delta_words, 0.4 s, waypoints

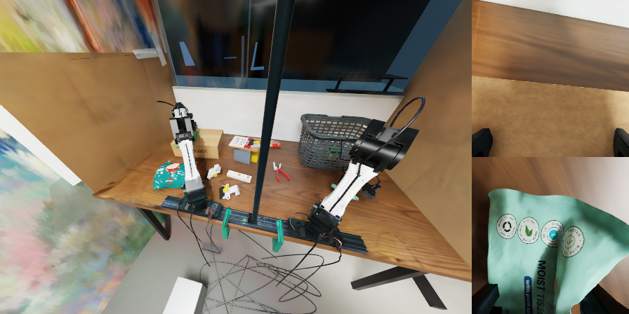R 554 575 416, 10 99 -9, -71 1 -71, 53. L -355 494 957, 1 78 63, 100 0 -1, 89. Camera 621, 0 63 78, 100 0 0

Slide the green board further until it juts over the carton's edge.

R right 10 up 28 away 6 ccw 1 tipright 2 close 40 L right 1 up 10 near 2 tipaway 0 open 1
